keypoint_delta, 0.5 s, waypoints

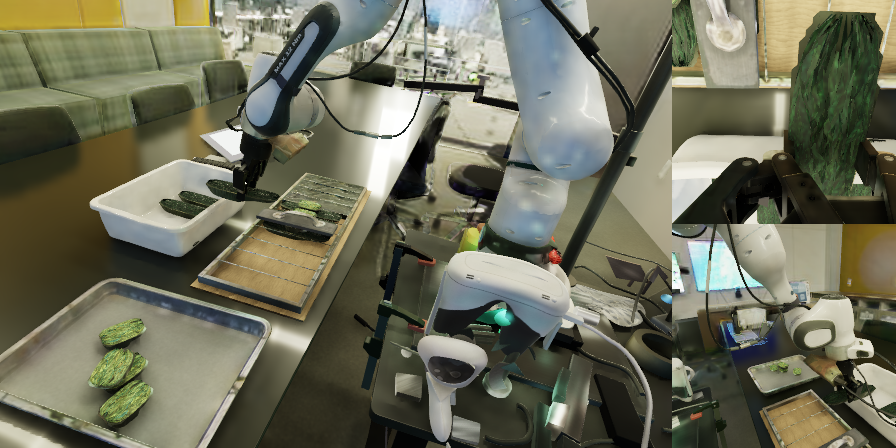R -178 438 868, -20 98 6, -29 1 -96, 45. Camera 586, 6 50 86, 99 -12 0

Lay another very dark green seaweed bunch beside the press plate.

R587516486483500461507499538
